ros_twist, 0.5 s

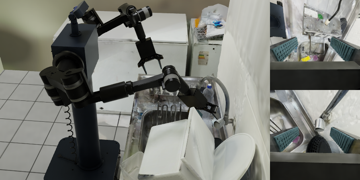R 724 -407 244, 59 19 -79, 74 -53 42, 82. L 443 35 212, 33 -2 -94, 92 21 32, 84. Camera 492 -1561 1166, -8 82 -56, 99 10 0

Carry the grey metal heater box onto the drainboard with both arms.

right_twist: {linear: {x: -0.047, y: 0.014, z: 0.008}, angular: {x: 0.03, y: 0.04, z: 0.09}}
right_gripper: {position: 0.084}
left_twist: {linear: {x: 0.001, y: -0.009, z: -0.012}, angular: {x: 0.00, y: 0.00, z: 0.02}}
left_gripper: {position: 0.084}
